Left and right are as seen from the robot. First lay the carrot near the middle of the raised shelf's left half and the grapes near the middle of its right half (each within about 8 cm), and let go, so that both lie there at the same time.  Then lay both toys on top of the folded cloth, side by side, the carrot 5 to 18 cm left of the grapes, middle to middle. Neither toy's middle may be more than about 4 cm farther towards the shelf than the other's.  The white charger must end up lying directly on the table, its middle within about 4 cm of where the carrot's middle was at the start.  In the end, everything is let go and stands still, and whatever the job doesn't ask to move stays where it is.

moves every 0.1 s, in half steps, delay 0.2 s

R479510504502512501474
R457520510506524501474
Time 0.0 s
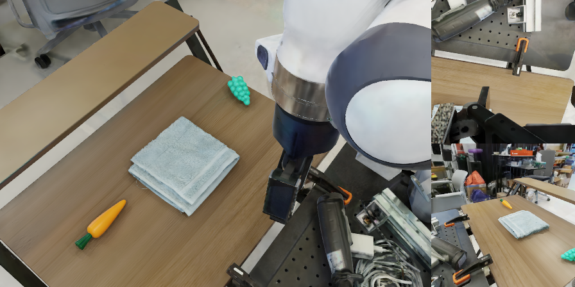C554 R524627318498599485456486411090e623522272

R419536518510542502478
R391550521514556502489
R371560528515568500500
R358566533515574500500
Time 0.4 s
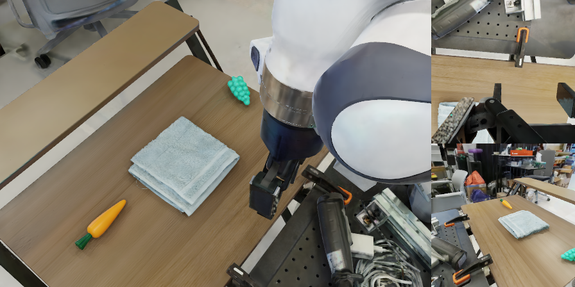C554 R518630319495599490445489417065e619520273

R349570538514576502500
R345574543515578500500
R342578544515578500500
R343580542514576502500
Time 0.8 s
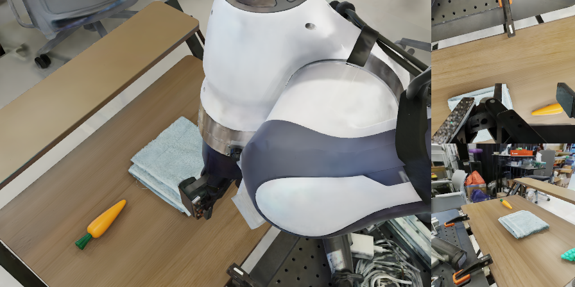C554 R499638323492600502419495442065e601517279

R380562532509556504500
R383564531509558504500
R379566534514564504500
R367574537517572505500
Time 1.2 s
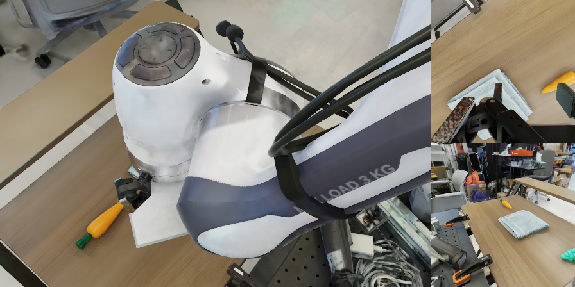C554 R481649327494599512404498472065e579519292

R359586531518576503500
R361596530517578501500
R364600534519580502500
R372598535519576502500
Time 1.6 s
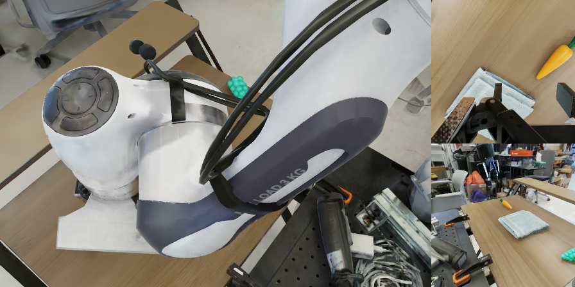C554 R465658331498598522400496507065e562527302

R382594537522572500500
R403574533518556499500
R420558529515544500500
R444532524513526501500
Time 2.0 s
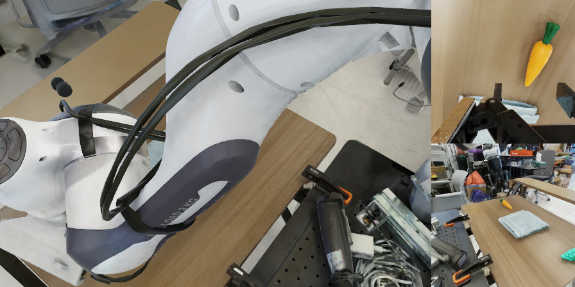C554 R449672334507596528410494543065e543542306

R465512520509516499500
R480498516507508499500
R491490511507504499500
R494490508504504500500
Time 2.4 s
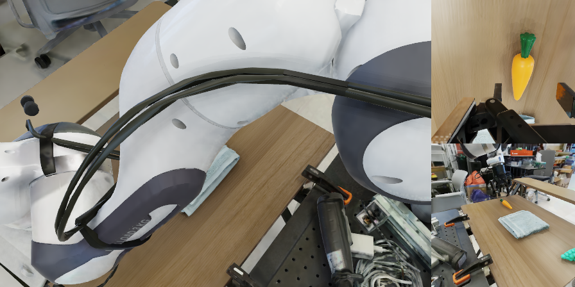C554 R442679336510595530417492555065e534551306

R497492507
R498494504
R499496502
hold
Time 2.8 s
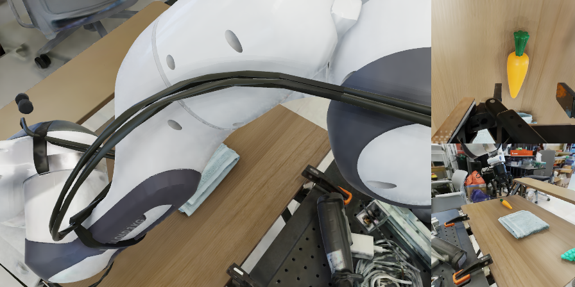C554 R441678337511594531418491556065e534552305

hold
hold
hold
hold
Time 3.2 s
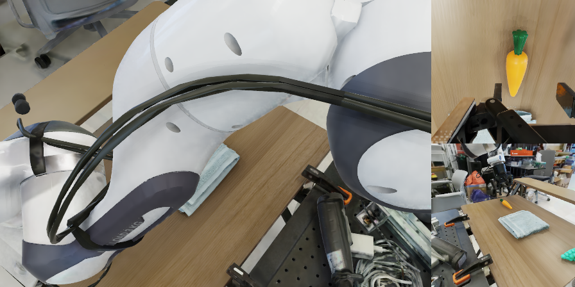C554 R440678337511594532418491556065e533552305

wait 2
R507528503492500503500
R516554509485500505500
R519576512480500507500
R522586514475502509500
R519578510480500507500
R513566505484498506500
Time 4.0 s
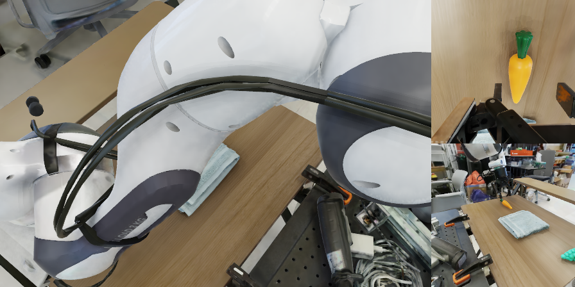C554 R442684339511595529418492557065e533555307

R506540496490498504500
R500518489491498505500
R498504490494498504500
R497496492494498504500
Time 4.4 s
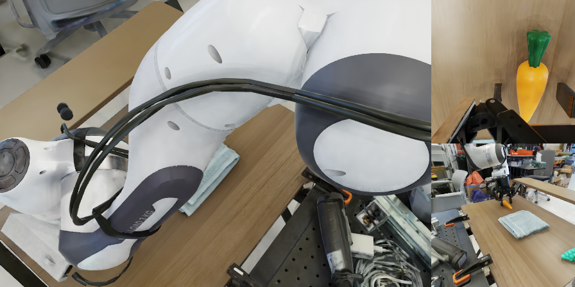C554 R445694341510597524419494558065e531559311

R497496492494498504500
R497496492494498504500
R499496493495498502500
R502496496
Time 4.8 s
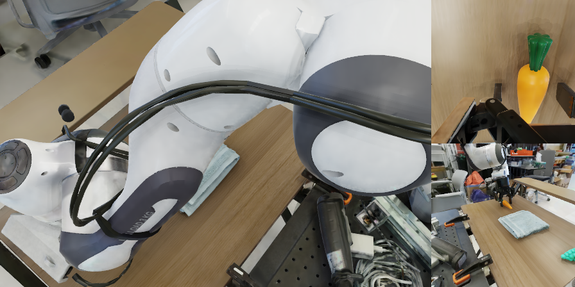C554 R444695340509597523419494558065e531559311

R505496498
R505496498
R505496498
R506496496
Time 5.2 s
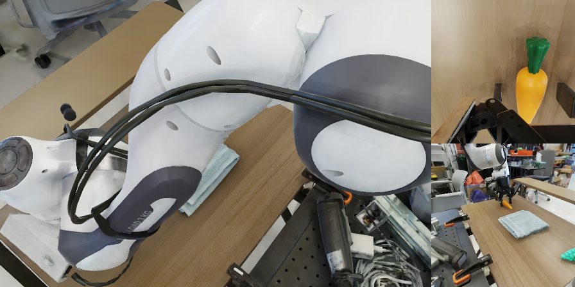C554 R443695340508597522419494558065e531559311

R504496495
R503498497
hold
hold
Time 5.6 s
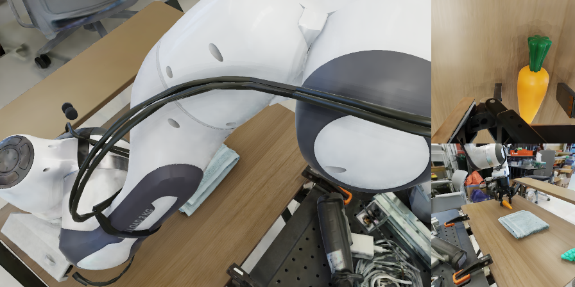C554 R444694340508597521419494558065e532559311

hold
hold
hold
R497500501499500502460
R497500501499500502460
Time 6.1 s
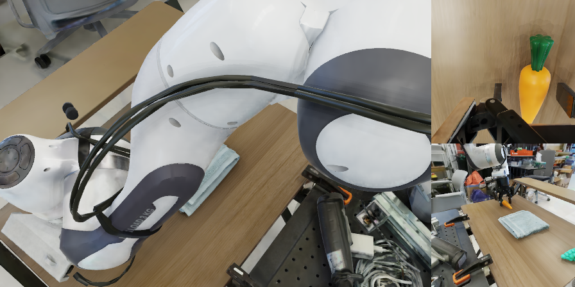C554 R444694340508597521419495558065e532558311

R500500500500500500460
R500500500500500500460
R500500500500500500460
R500500500500500500470
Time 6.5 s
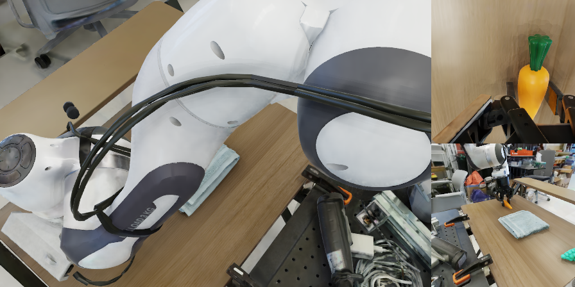C554 R444694340508597521419494558035e532558312

R500502500500500500473
R500502500500500500473
R500502500500500500474
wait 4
R500474500
R499448502
R493402506500490500490
R491362511501480498490
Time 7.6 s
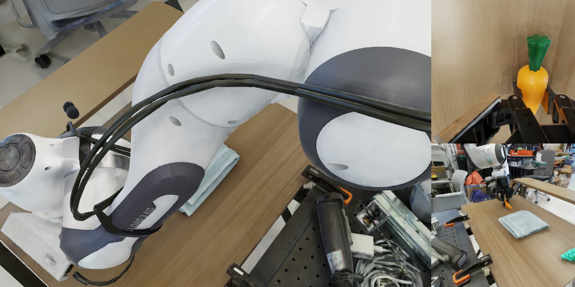C554 R444694340507598521419494558026e533557312

R486334522502464496490
R483320530502452496490
R473326543502442496490
R463338552502438496490
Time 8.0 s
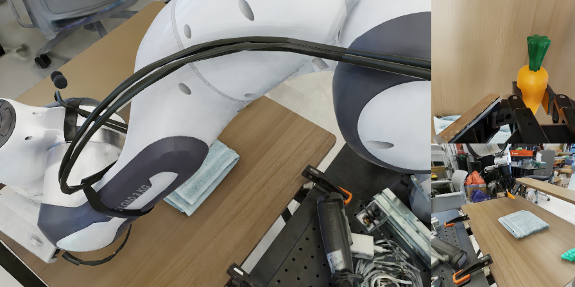C554 R439676342503598521412493548026e537550311

R438372574502432494490
R413400591501428494490
R389448607500430496490
R369488618500434496490
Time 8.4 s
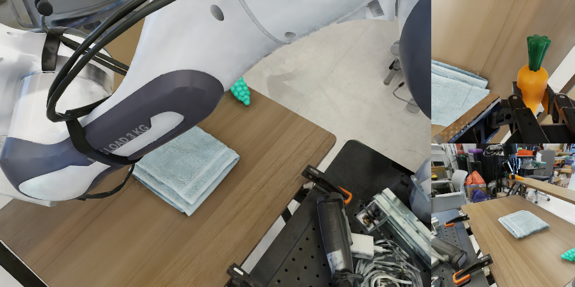C554 R433651350496597523402492516026e544543311

R366534615498440495490
R370566608497446497490
R402588573497464497490
R435596546496482498490
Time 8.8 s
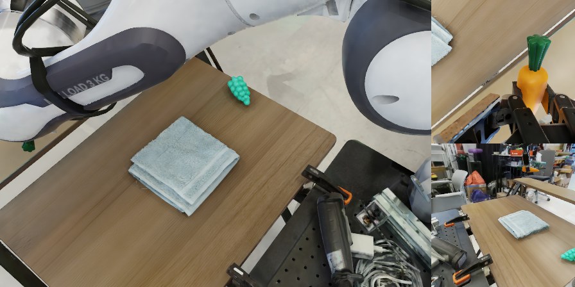C554 R419645366489597521402494481026e538553318

R462586523498494499490
R476566511
R480536507
R481514505
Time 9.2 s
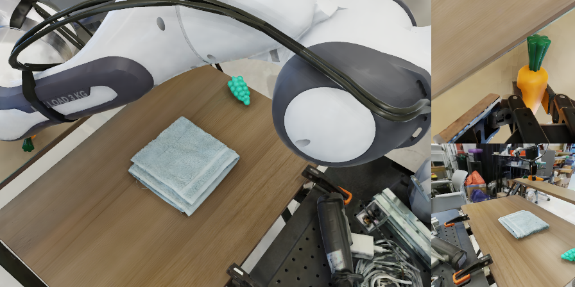C554 R411659372488598518405494470026e531571322

R482502506
R485500505
R490504504
R490506504
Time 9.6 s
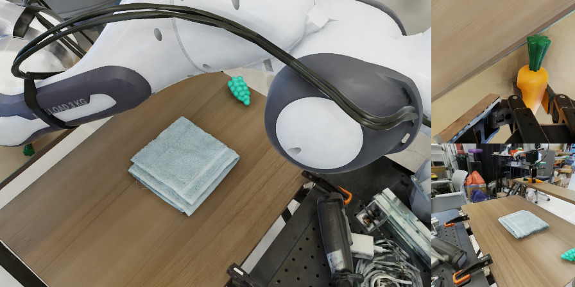C554 R410661373487598518405493470026e530574322

R491506505
R496504505
R499500506
R504500506
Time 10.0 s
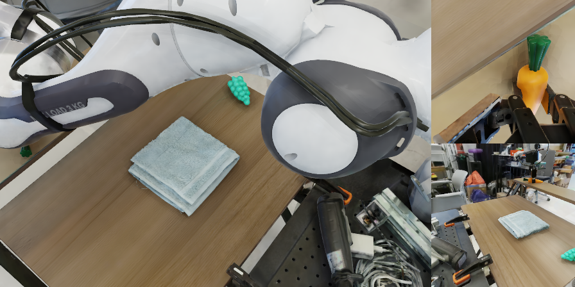C554 R408662372487598518405493470026e529575322

R506500507
R507500505
R505500504
R504500502
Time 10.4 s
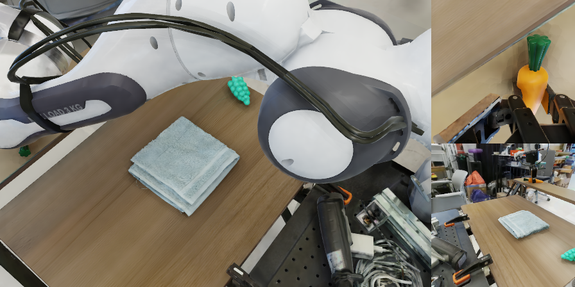C554 R408662373487597518405493470026e528577322

hold
hold
hold
hold
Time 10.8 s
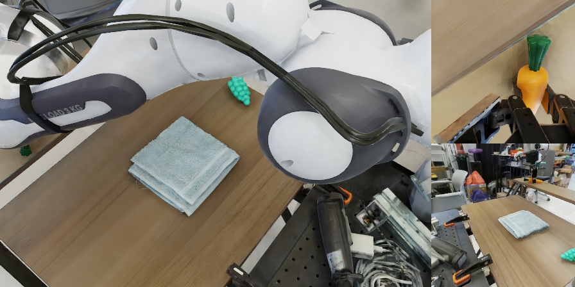C554 R408662373488597519405494470026e528577322

R502500501500500500540
R502500501500500500540
R503498499500500500540
R501498498500500500537
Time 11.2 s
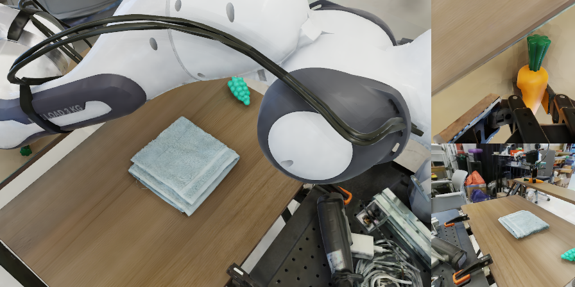C554 R408662373488597519405494470031e528577322

R502494496500500500527
R502492496500500500517
R507468494500500500507
R513446490
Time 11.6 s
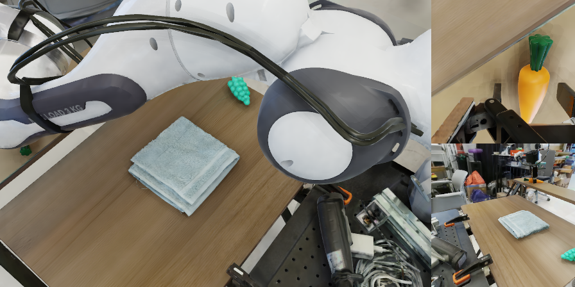C554 R409662373488597519405494470070e528576322

R546428504
R582418517499498497500
R624434540497496497500
R651452558495494496500
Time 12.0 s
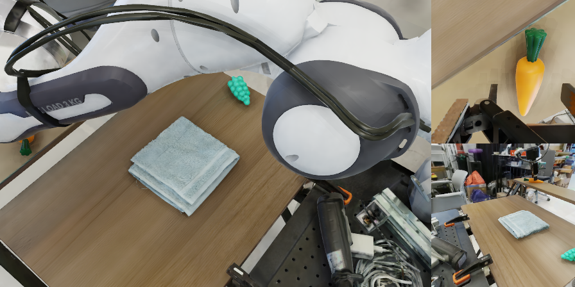C554 R409656374487597520405494469073e530572322

R669470563493492497500
R674480556492492499500
R671484548491492501500
R665482542493492501500
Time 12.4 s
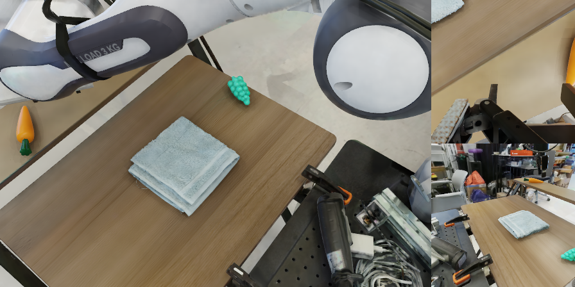C554 R428649387490597521405497468073e541557326

R660478537493492501500
R656476538494492504500
R654474541494492504500
R652474545496492505500
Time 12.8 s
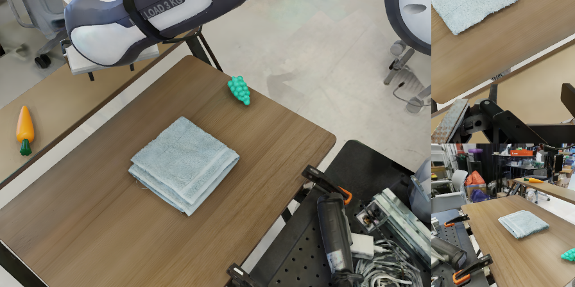C554 R451648399492598518406499465073e554546329

R650478546496492505500
R646480549496492505500
R642498549498490504500
R637512551498490504500
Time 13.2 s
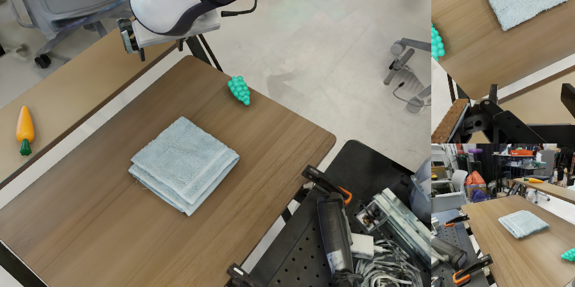C554 R475646410493598516407499463073e565538329

R624542546498492504500
R610564542498492506500
R589588536498492506500
R573606533498492506500
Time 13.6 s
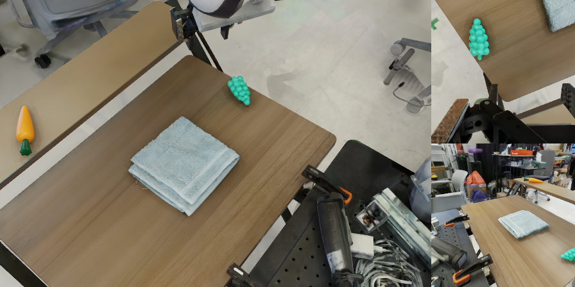C554 R497650421494599515409501459073e573536331

R553614529499492506500
R541614526499494506500
R527592522499494506500
R517568520502496505500
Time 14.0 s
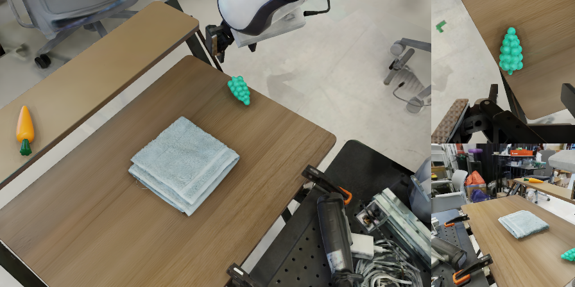C554 R511665426494599513410501456073e575539336

R504536517502496505500
R494512515504498506500
R488496512504498506500
R486492512504498506500
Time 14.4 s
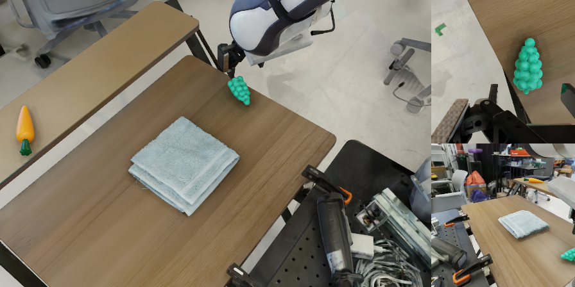C554 R516677427494599511411500455073e575544341

R486492512504498506500
R487494510504498506500
R491496507
R494498504
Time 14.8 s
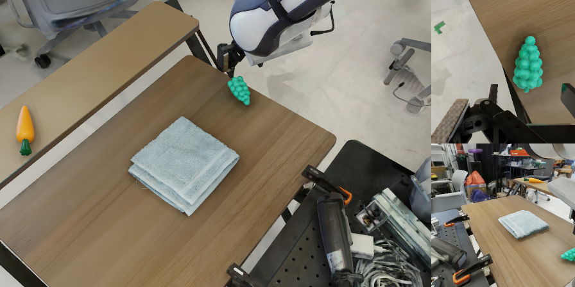C554 R515676428493599513411500455073e575544342

R496500500
hold
hold
hold
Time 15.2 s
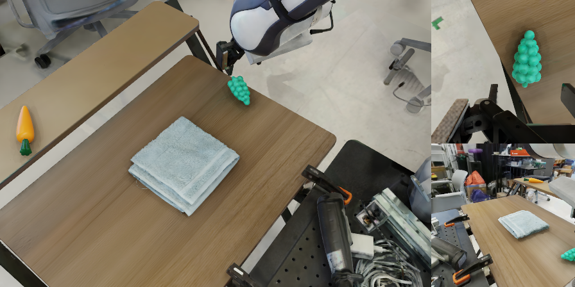C554 R514676429492599514411499454073e575544342

hold
hold
hold
hold
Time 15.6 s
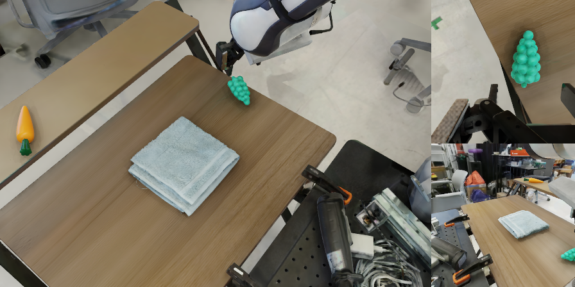C554 R514676429491599514411499454073e575545342

hold
R498518499
R499538497498502499500
R497562497498504499500
R496578498
R496576505501506498500
R494568508503506497500
